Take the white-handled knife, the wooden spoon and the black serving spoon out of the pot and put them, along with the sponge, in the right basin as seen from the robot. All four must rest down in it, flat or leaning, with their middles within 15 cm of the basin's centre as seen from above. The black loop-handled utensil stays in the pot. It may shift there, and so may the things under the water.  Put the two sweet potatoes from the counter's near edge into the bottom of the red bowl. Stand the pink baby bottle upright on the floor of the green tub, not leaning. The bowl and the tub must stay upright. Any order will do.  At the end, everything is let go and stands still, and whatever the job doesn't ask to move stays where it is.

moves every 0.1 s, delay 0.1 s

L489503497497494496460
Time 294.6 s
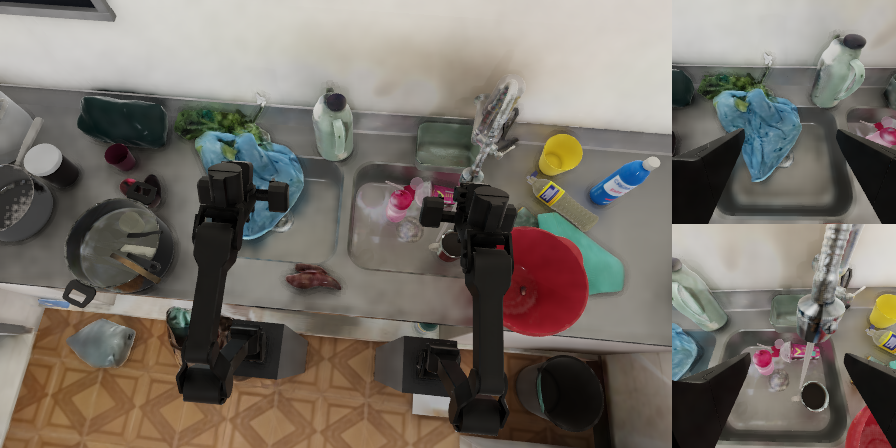C571 R566712338506564577600501491086 L452710349506564576600501492087

L477505494495488492460
L461509490492479487460
L452511488490474484482
L445513486488470483500
L442514485487469483500
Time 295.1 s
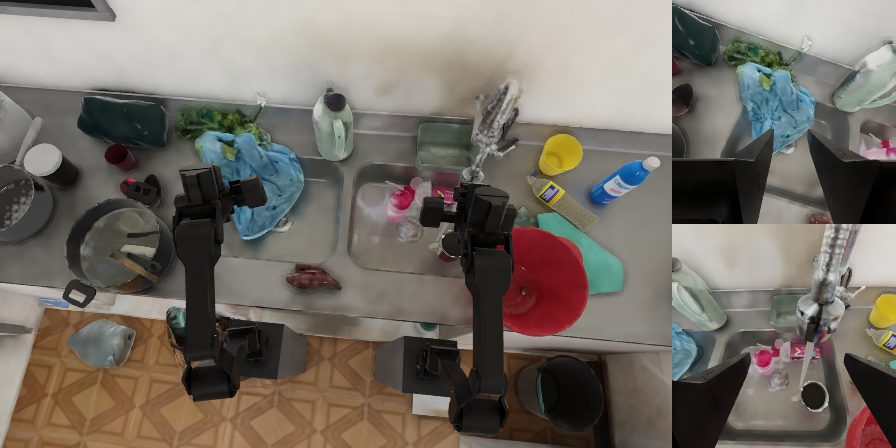C571 R566713338507564576600501490086 L432715344494575565594482529031

L441514484486467484500
L442515484485467485500
L443516484484467487500
L443517484484467488500
L443520484483468489500
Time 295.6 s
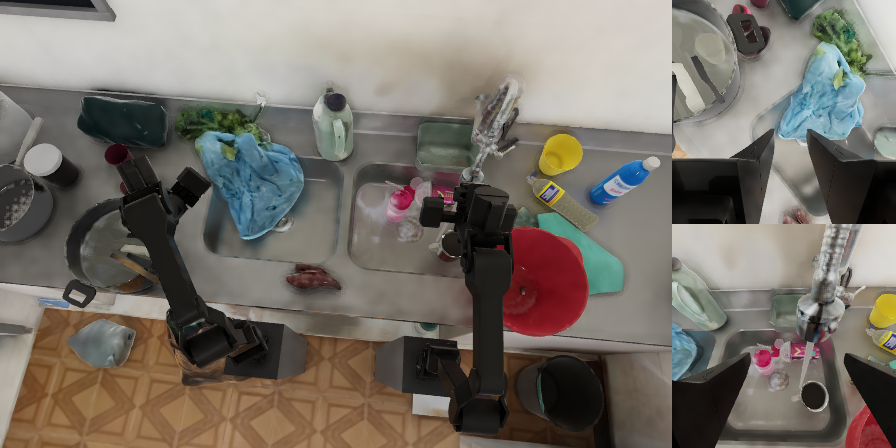C571 R566713338507564576600501491086 L404723337485592535556478580029

L442523484482468489500
L448530486482471491500
L452535488484474493500
L467533493489484495500
L479526496494491497500
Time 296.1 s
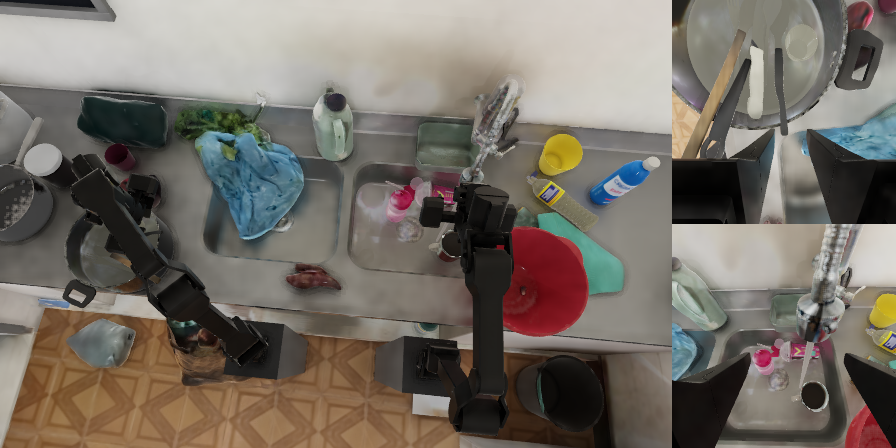C571 R566713338507564576600501491086 L379738331491600501511500599029

L491513499498497499500
L496504499
hold
hold
hold
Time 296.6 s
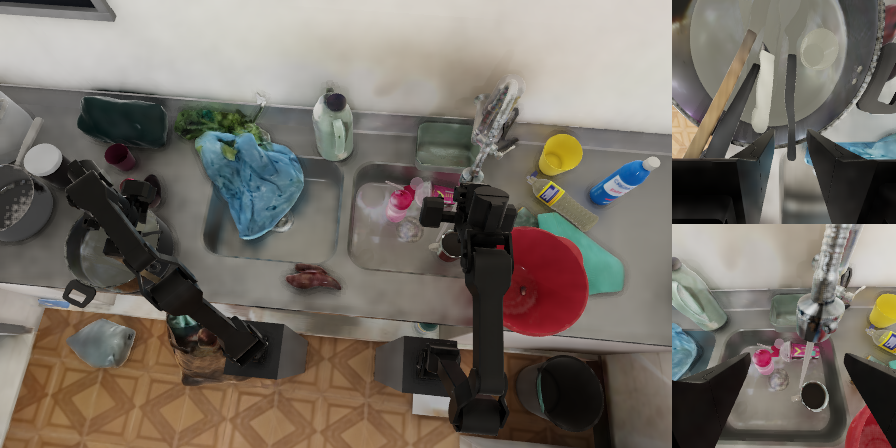C571 R566713338507564576600501491086 L378742331492600500510501600029

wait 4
R496511498502501500500
R493521496503502500500
R486540496504503500500
R481549497506502500500
R477557501508501500500
R476558504509501499500
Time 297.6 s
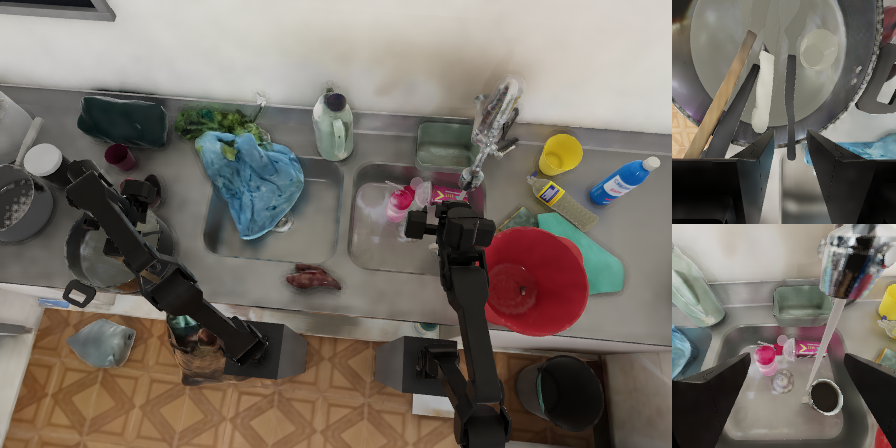C571 R559732336509557582599501488086 L378742331492600500510501600029

R475559509509500499500
R474559511509499499500
R477558515509499499500
R478558518508499499500
R484552522507499499500
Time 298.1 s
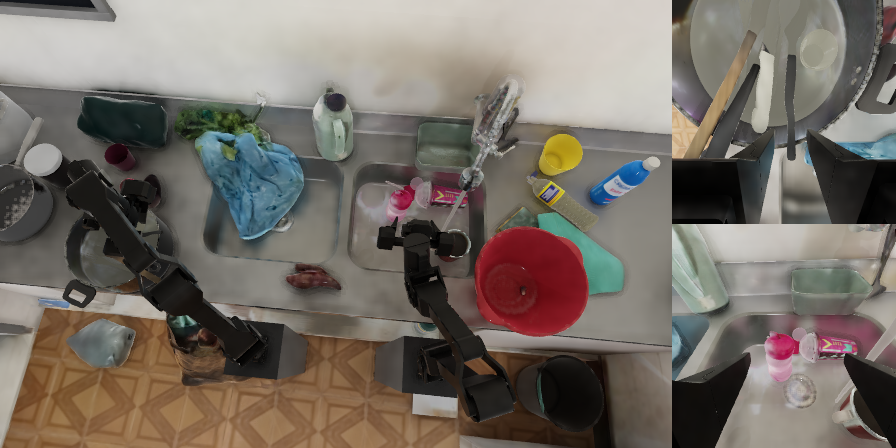C571 R547762343509543590599500490086 L378742331492600500510501600029

R488548525505499499500
R494535523503500499500
R496526518
R498513509
R500504503
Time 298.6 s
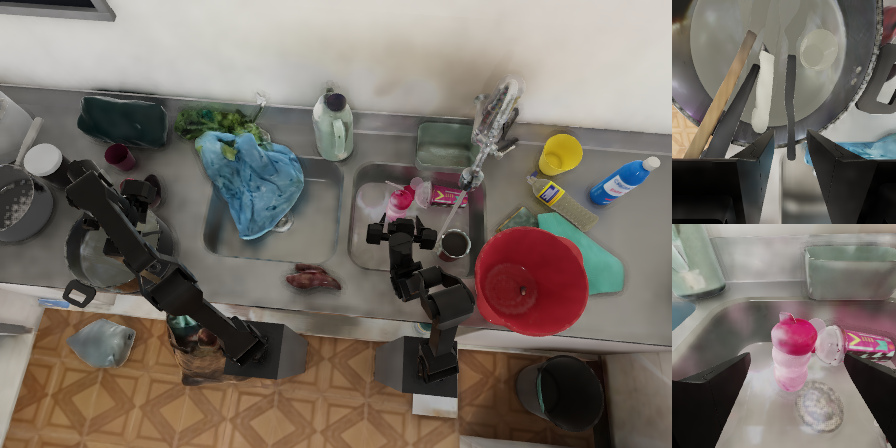C571 R544777352509539592599500490086 L378742331492600500510501600029

hold
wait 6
R500508508
R499516517
R501517521
R501515521
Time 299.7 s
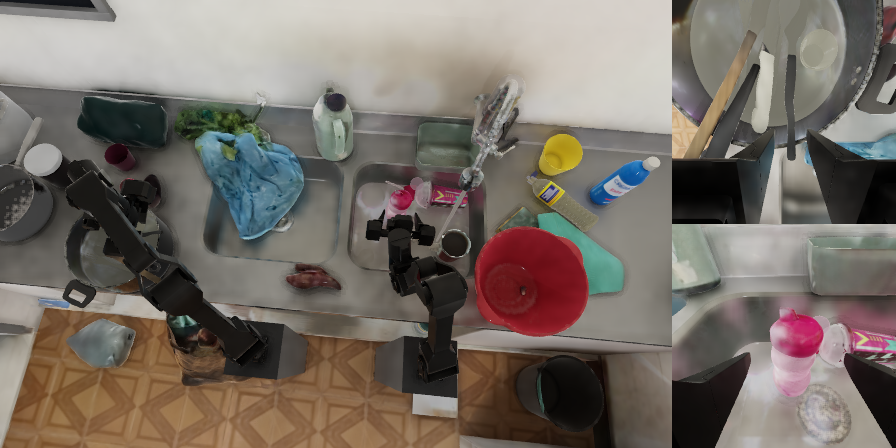C571 R544782357509539592600500490086 L378742331492600500510501600029

R501514520
R501512519
R502511518
R502512517
R502507510
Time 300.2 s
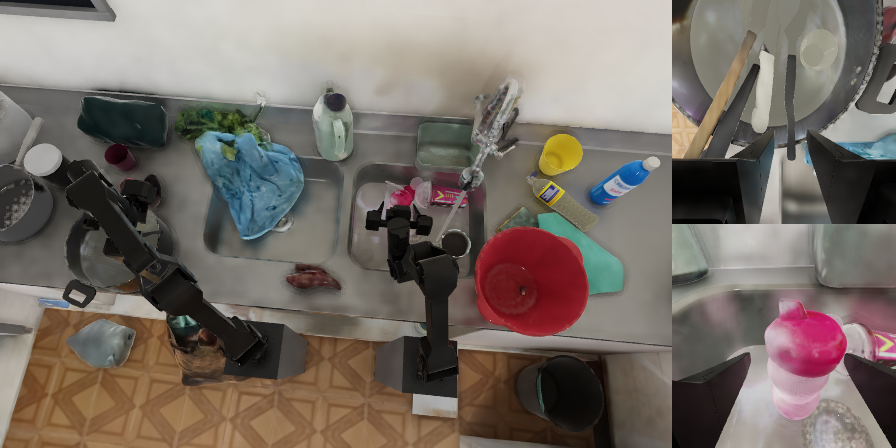C571 R544789367509539592600500490086 L378742331492600500510501600029

R501503503
hold
hold
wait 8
R500499500500500500460
R499499500500500500460
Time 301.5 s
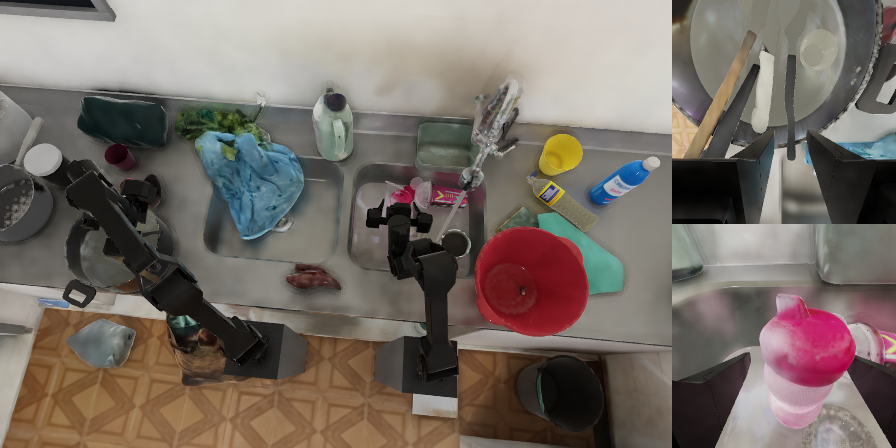C571 R545789368509539591600500490071 L378742331492600500510501600029

R499500500500500500460
R500500500500500500460
R500499501500500500460
R500499501500500500460
R500490500
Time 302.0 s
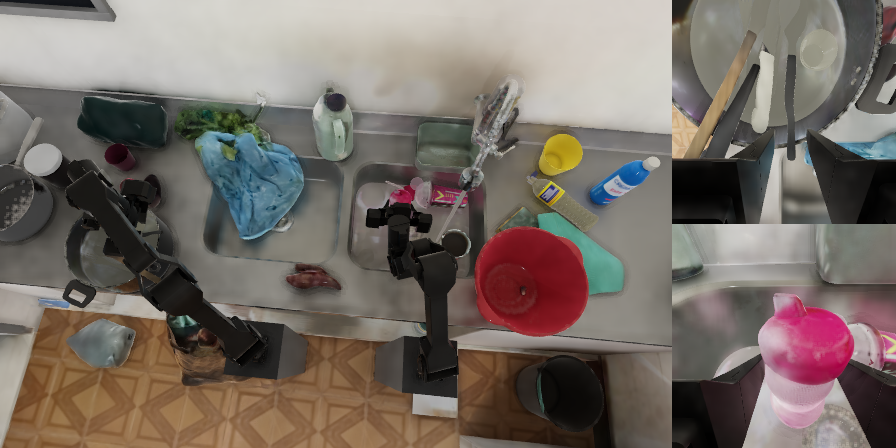C571 R545789368509540591600500490056 L378742331492600500510501600029

R500481499
R500472500
R500470500
R498461503501501502490
R497455506502502504490
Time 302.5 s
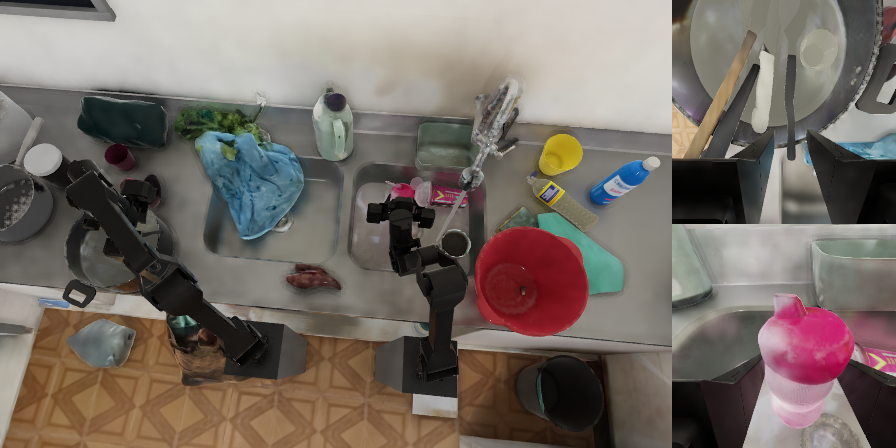C571 R544776368509539592600500490056 L378742331492600500509501600029

R495444512503503506490
R493436516504504507490
R495433521504505508490
R498435523504505508490
R507437527503507506490
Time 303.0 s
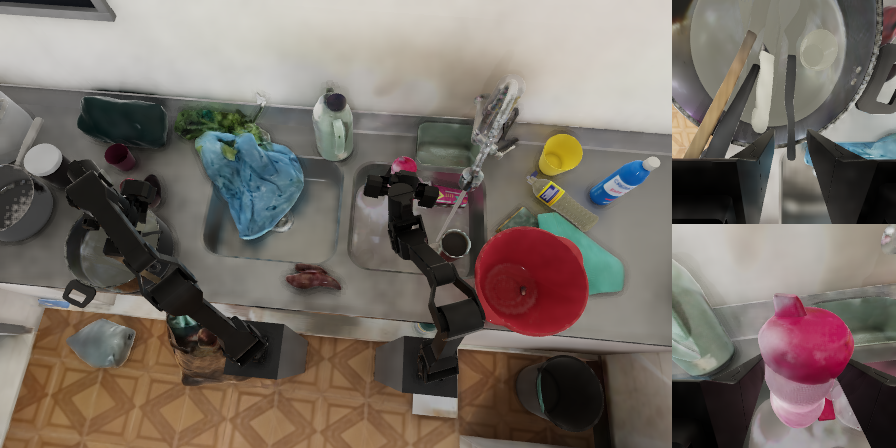C571 R541746378511534593598513483056 L378742331492600500509501600029

R515439530502508504490
R532455536499509498490
R546472539497510494490
R552496536494510492490
R549509532493509492490
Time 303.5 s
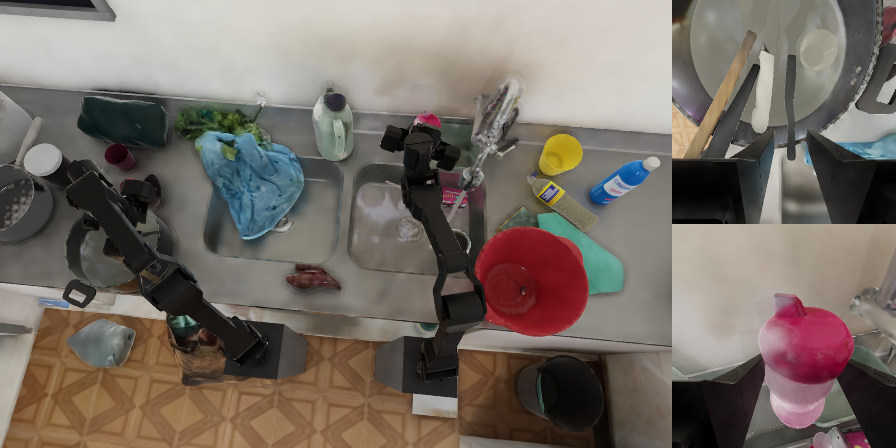C571 R558727396527535590594509468055 L378742331492600500509501600029

R535518522493506493490
R524520515495504495490
R511511507498502498490
R504503502
hold
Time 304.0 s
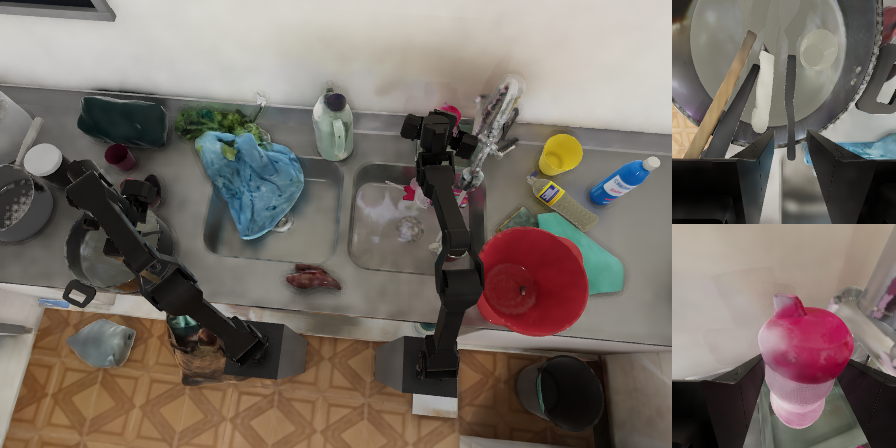C571 R570734402535540585592500461055 L378742331492600500509501600029

R500498500
hold
hold
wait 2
R500512500
R499524500
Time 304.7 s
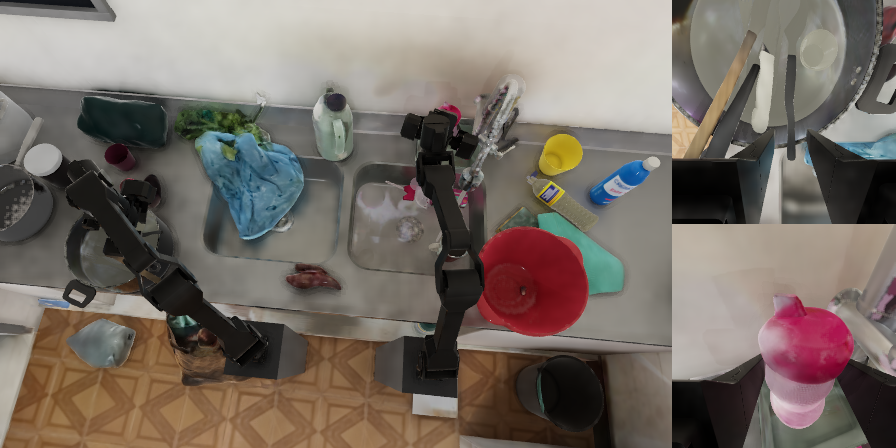C571 R569735402535539585592500462055 L378742331492600500509501600029

R500531500
R500533500
R501529499
R500528500
R500520500
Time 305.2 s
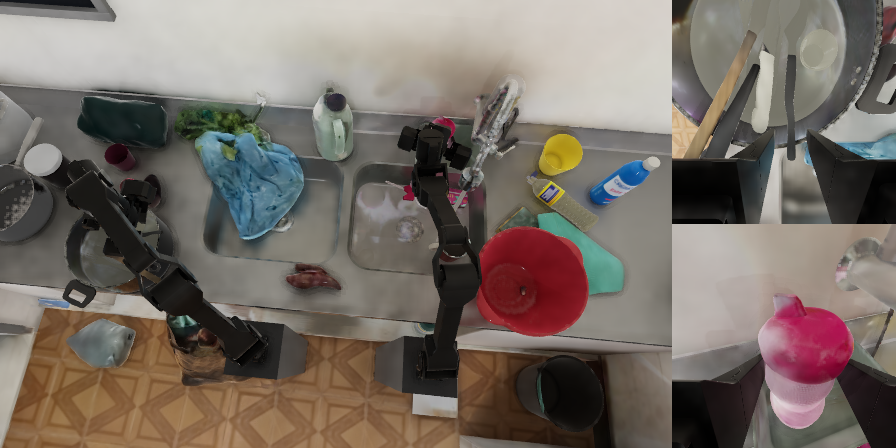C571 R569750402535540585592500462055 L378742331492600500509501600029

R500514500
R500510500
R500511501
R500507501
hold
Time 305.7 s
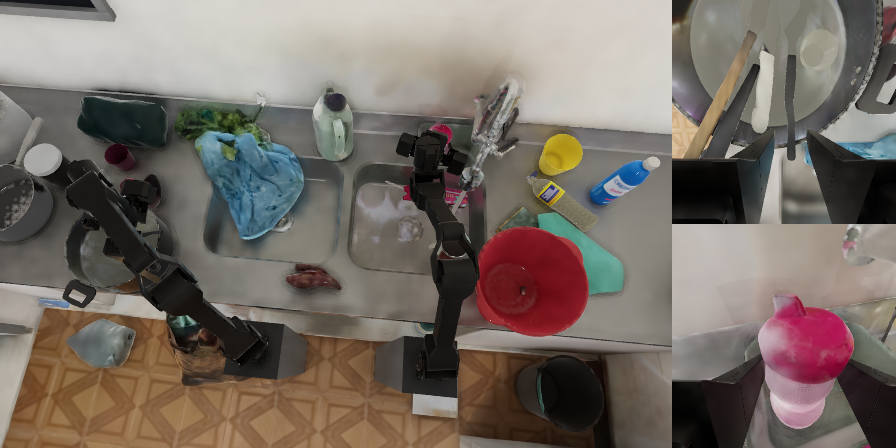C571 R569755402535539585592500461055 L378742331492600500509501600029

hold
hold
R500500500499500500532
R500499500500500500532
R501499500500500500529
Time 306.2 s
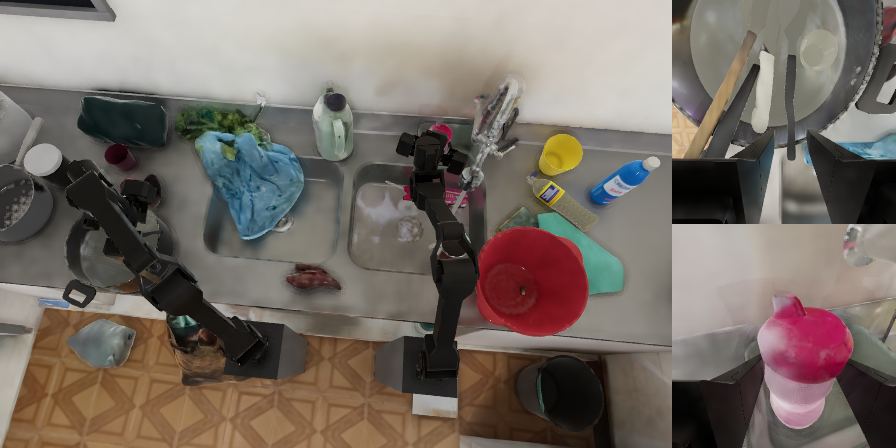C571 R569755402536539585592500461077 L378742331492600500509501600029

R500499500500500500509
hold
hold
hold
hold
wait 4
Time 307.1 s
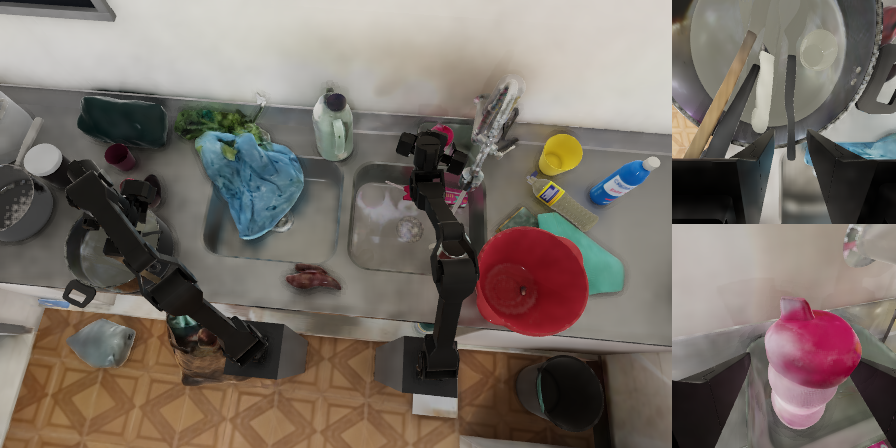C571 R569755402535539585592500461086 L378742331492600500509501600029

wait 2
R496501489500498500500
R491502479499496500500
R488502473499494500500
R487501472500494500500
R488501470499494499500
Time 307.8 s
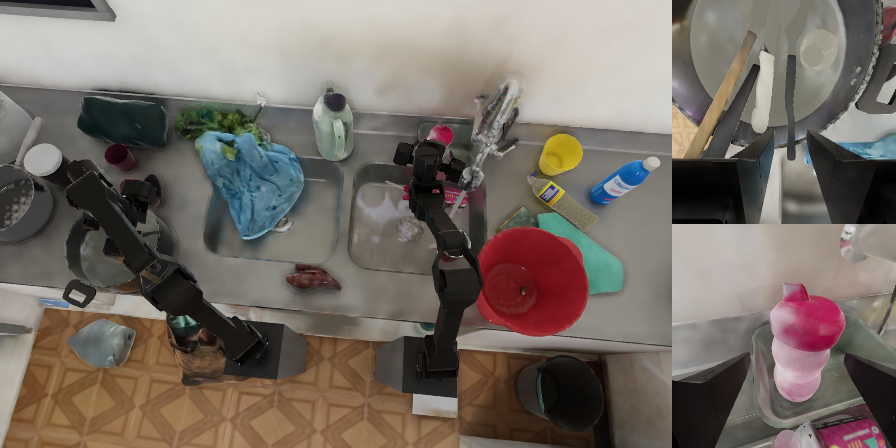C571 R565755392530540587595500468086 L378742331492600500509501600029

R488500469498494499500
R485496460495492499500
R482492451491490499500
R482487442487486498500
R485484437485483498500
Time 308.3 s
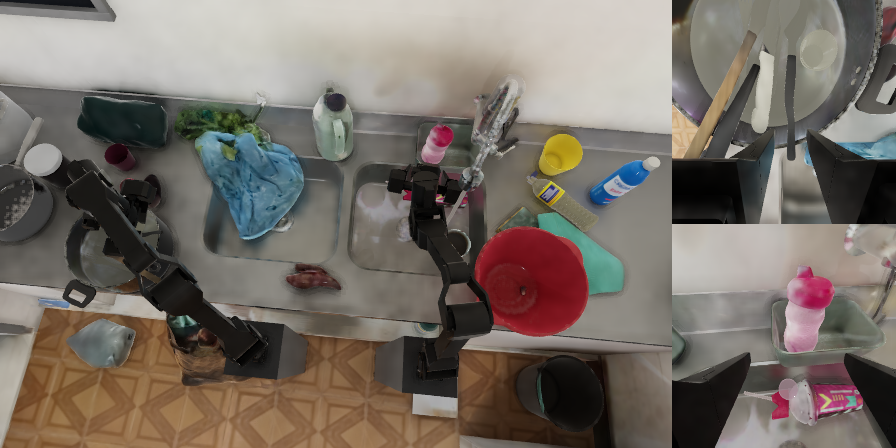C571 R557751370517549586598496483086 L377742331492600500509501600029

R492483434486485498500
R498482434487489499500
R514481438486497501500
R528479443485504503500
R546479456484512503500
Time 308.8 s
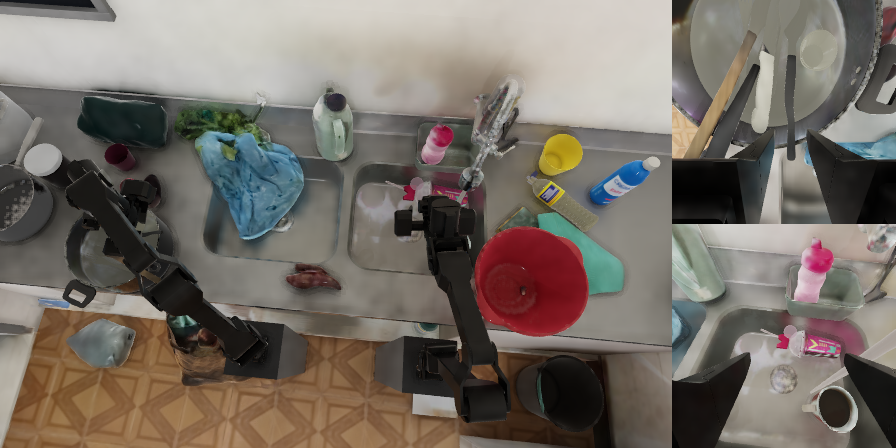C571 R560740338505569572600495498086 L377742331492600500509501600029

R556480466483515502500
R564484478483515500500
R566488485483513499500
R568495496483509498500
R569499503484505498500
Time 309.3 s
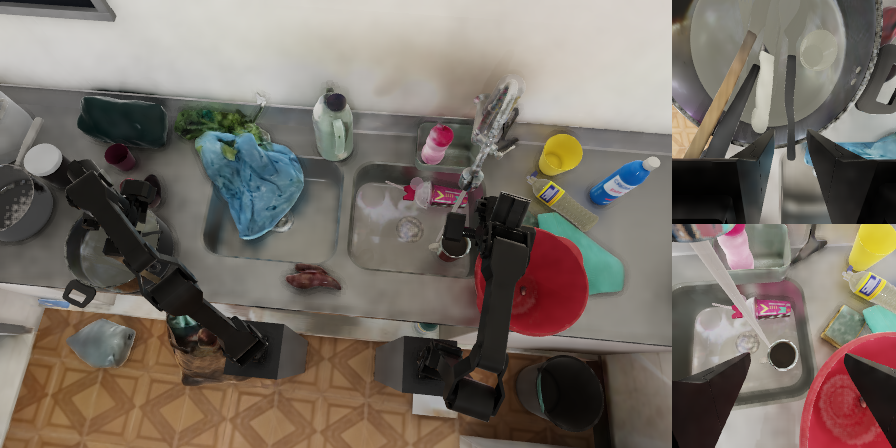C571 R591732328519587546597491476086 L377742331492600500509501600029

R564509516482503498500
R559516526480503499500
R546532531477504503500
R539544529476506506500
R526553520479506509500
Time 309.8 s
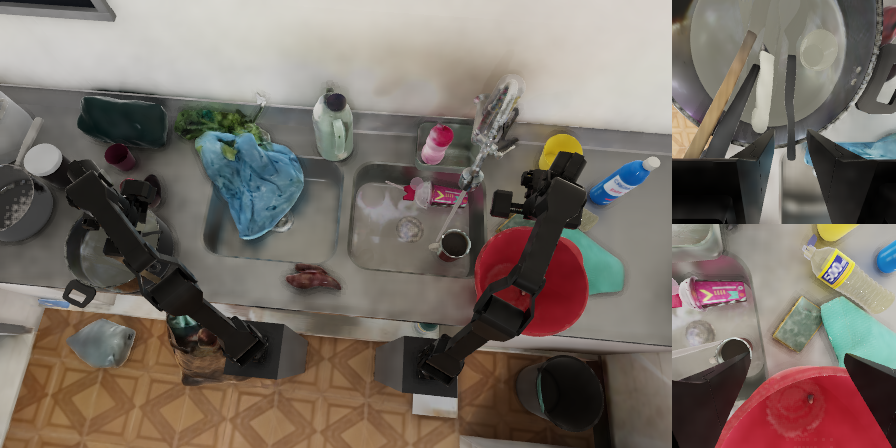C571 R618744339518598511596485475086 L378742331492600500509501600029

R521554512483507510500
R513545505488505508500
R508533502493503505500
R504517501497501502500
R502506500
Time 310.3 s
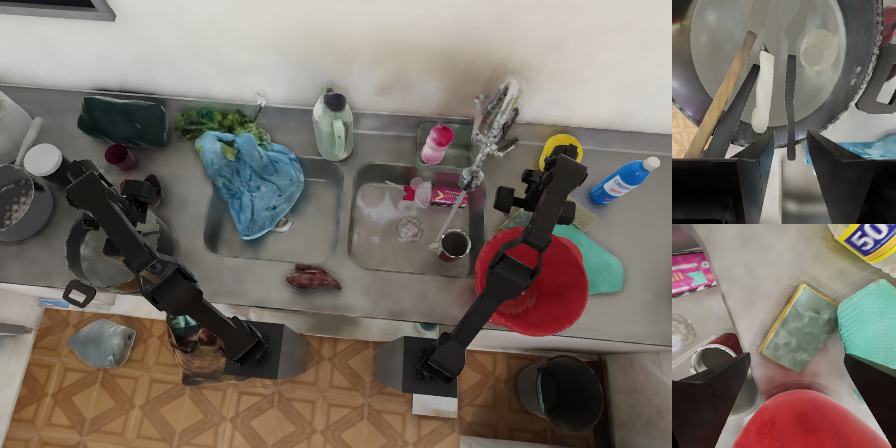C571 R624763342507599491595491470086 L378742331492600500509501600029

hold
hold
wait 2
R502510499501503501500
R505519498502507501500
R504524497500511503500
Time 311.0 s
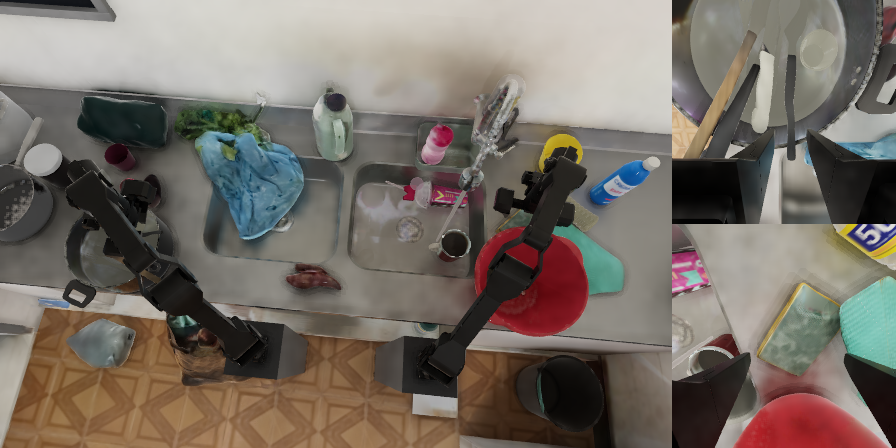C571 R625767341506600492594492466086 L378742331492600500509501600029

R503522495498513505500
R500518495498512505500
R499516497499511503500
R500515498500513502500
R499513498501515502500
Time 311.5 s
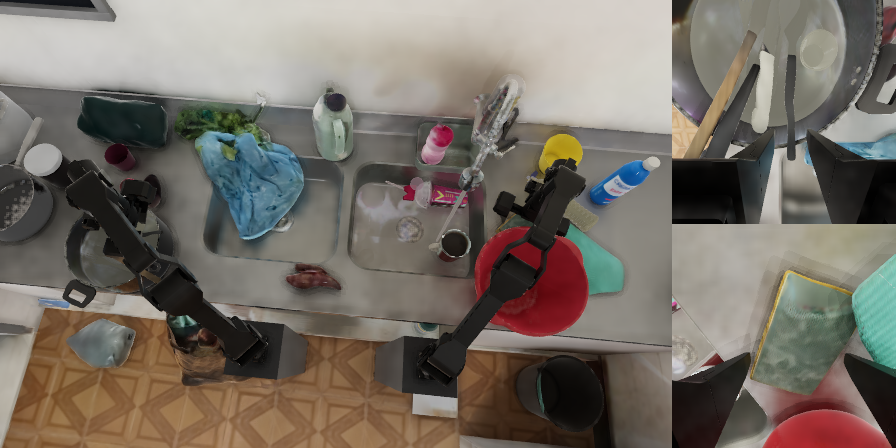C571 R625776340498599490585496448086 L378742331492600500509501600029

R499510499502515502500
R500507499502514501500
R500503500501508501500
hold
hold
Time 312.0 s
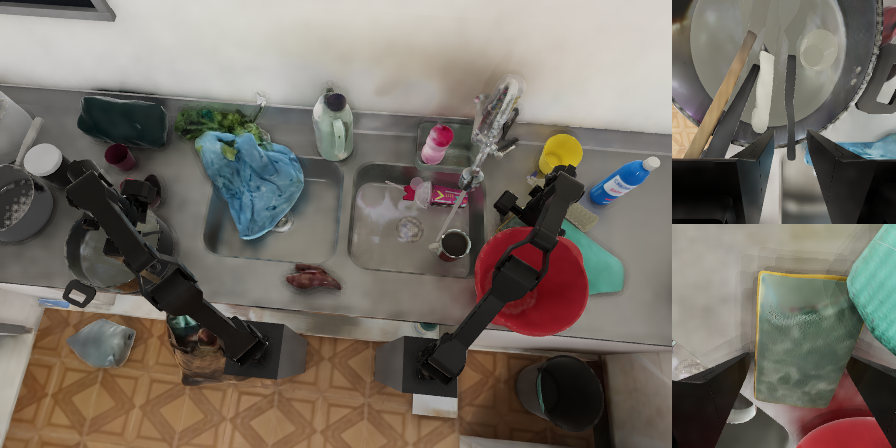C571 R625778340495600493574499433086 L378742331492600500509501600029

hold
hold
hold
R499500500500500500460
R500499500500500500460
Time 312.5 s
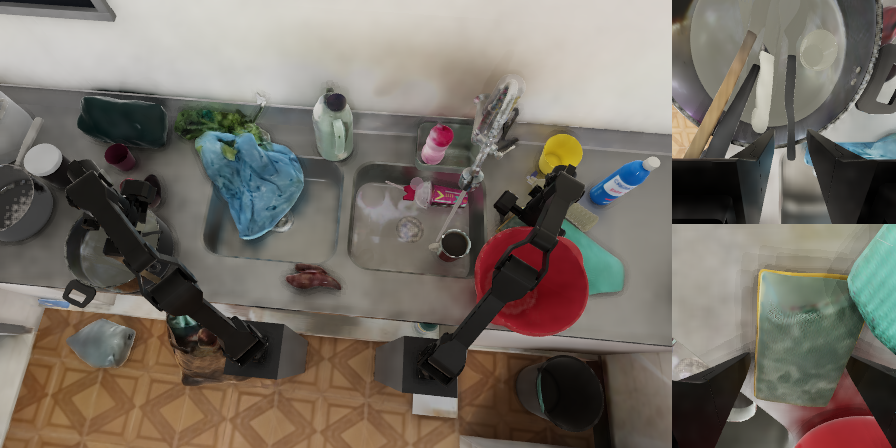C571 R624778339495600492574499433071 L378742331492600500509501600029

R500499500500500500460
R500500500500500500460
R500498500500500500460
R500499500500500500460
R494500504
